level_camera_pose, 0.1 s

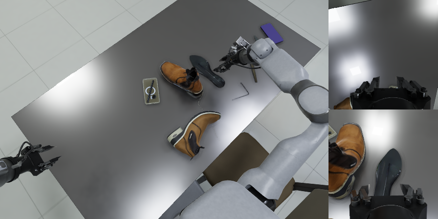R 280 989 680, -42 85 33, 57 -4 82, 70. L -379 777 170, 25 86 44, -55 -25 80, 36. Camera 1104, 0 92 39, 100 0 0
R570747420458585533557496582070 L405694292525586544445475580036

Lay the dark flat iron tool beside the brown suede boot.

done
